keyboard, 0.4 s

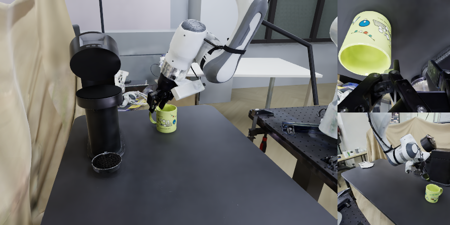R -46 337 828, -35 88 32, -68 0 -73, 42. Camera 460, 0 39 92, 100 0 0

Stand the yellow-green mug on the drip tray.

> d8 f5 w14 e1
